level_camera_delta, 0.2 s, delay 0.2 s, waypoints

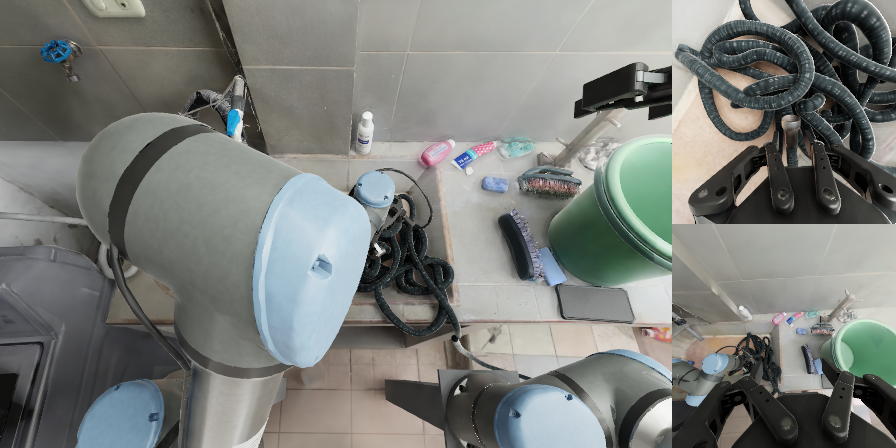R 350 311 300, 0 89 46, 100 1 -2, 88. L 73 837 317, 0 100 0, 60 0 -80, 41. Camera 921, 0 91 42, 100 0 0

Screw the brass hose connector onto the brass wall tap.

L500507499500500500501
